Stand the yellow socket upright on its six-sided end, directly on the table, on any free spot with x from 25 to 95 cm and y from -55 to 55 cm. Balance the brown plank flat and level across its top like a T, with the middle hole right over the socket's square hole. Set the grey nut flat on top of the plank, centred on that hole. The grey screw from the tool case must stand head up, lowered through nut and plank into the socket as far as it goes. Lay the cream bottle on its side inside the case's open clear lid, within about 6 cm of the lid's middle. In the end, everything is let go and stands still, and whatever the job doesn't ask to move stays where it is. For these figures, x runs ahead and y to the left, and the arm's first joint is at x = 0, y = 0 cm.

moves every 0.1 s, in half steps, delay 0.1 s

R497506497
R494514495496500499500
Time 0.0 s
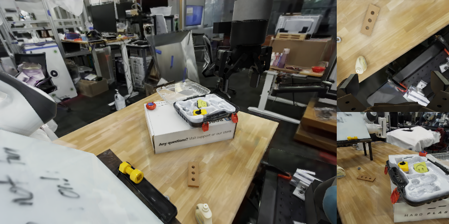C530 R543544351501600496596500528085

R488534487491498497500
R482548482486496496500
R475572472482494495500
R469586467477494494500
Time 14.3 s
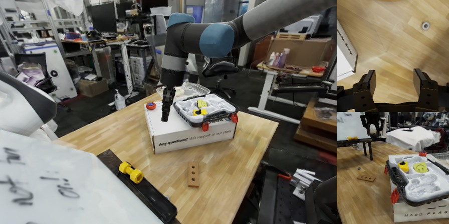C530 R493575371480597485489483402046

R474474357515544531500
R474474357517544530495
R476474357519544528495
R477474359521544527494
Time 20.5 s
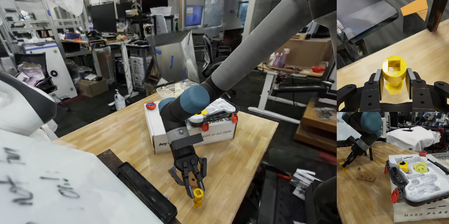C530 R515618326526567430406500466026

R501542502
R500524500
R500516500
R500510500
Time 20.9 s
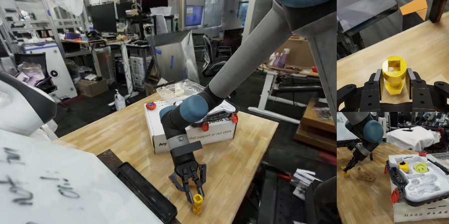C530 R516625326525566429406500466026

R500508500
R500504500
hold
hold
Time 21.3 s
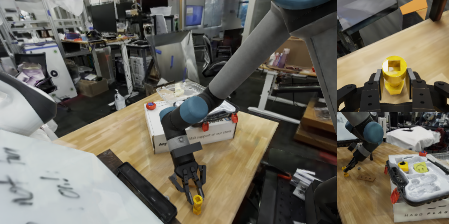C530 R516626326525566429406500466026

hold
R500502500500500500521
R500502500500500500521
R500500500500500500521
R500500500500500500514
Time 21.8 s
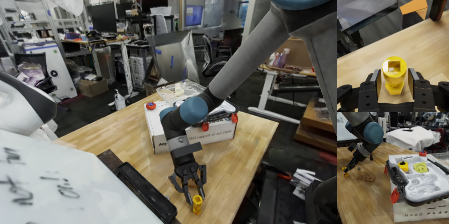C530 R516626326525566429406500466039

hold
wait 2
R499496502
R499494504
R495484512
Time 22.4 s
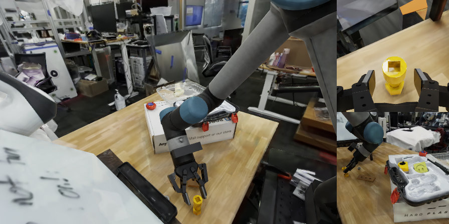C530 R516626326526566429406500466047

R494476516
R489462526
R489456533
R491458555519510507500
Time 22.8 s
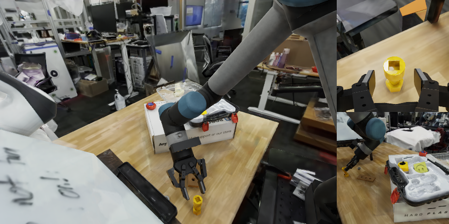C530 R514621329526566429406500466047

R496466572537520512500
R505486580556532514506
R511502578560534513506
R515514573566538510509
